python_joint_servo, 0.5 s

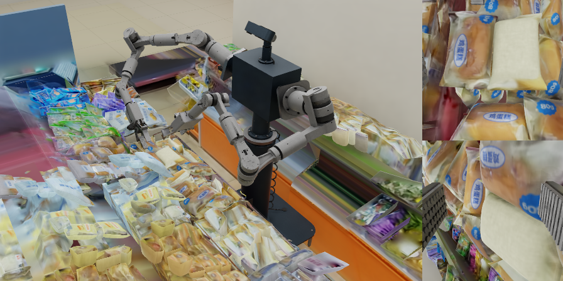R joints -49 35 30 -92 146 40 -3, 464 -188 164, 6 85 -52, 2 -52 -85, 62. L joints 9 81 -42 -100 -70 75 -8, 409 -44 268, 13 -63 -77, -99 -5 -13, 81. Camera 1116 1302 1274, -46 -68 -56, -83 56 0
right.servo_j([-0.849, 0.616, 0.526, -1.608, 2.556, 0.691, -0.050])
right.gripper.move(0.062)
left.servo_j([0.160, 1.418, -0.736, -1.750, -1.219, 1.309, -0.139])
left.gripper.move(0.081)

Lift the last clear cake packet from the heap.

right.servo_j([-0.882, 0.541, 0.626, -1.668, 2.648, 0.924, -0.026])
right.gripper.move(0.063)
left.servo_j([0.161, 1.423, -0.730, -1.747, -1.222, 1.312, -0.136])
left.gripper.move(0.080)
